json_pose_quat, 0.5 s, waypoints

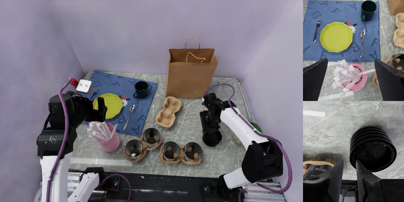R 266 -234 99, 17 2 -98, 9 -100 0, 25. L 238 288 351, 89 -16 -44, -17 -99 1, 87. Camera -120 39 935, 56 3 -83, 5 -100 0
{"right": {"position": [0.266, -0.234, 0.099], "rotation": [0.005, -0.995, -0.047, -0.088], "gripper": 0.025}, "left": {"position": [0.238, 0.288, 0.351], "rotation": [0.048, 0.845, -0.071, 0.528], "gripper": 0.087}}

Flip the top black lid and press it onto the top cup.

{"right": {"position": [0.264, -0.236, 0.094], "rotation": [0.006, -0.995, -0.045, -0.086]}, "left": {"rotation": [0.048, 0.845, -0.072, 0.528]}}
